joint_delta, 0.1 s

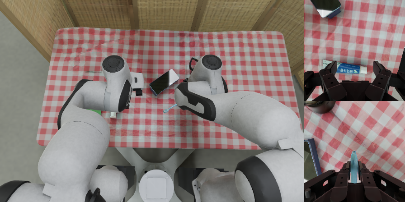R joints 12 -3 2 -151 7 147 20, 406 -135 130, -3 6 -100, -83 -56 -1, 14. L joints 3 -19 -16 -157 -9 138 33, 373 165 182, 0 -1 -100, -99 -11 0, 71. Camera 69 42 1092, 30 1 -95, 3 -100 0

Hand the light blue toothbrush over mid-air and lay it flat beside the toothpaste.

R506489515496518493625486 L448518506512405519536469
